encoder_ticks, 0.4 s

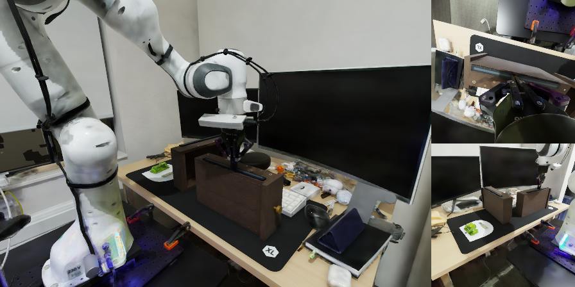R joints -10 -21 -17 -151 -9 133 -32, 362 -185 213, 1 0 -100, -19 98 -1, 6. Camera -164 -589 488, 70 65 -29, 67 -74 -3
1934,1810,1851,325,1945,3559,1684,6

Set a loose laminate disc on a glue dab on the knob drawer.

1979,1755,1894,311,1952,3509,1699,0
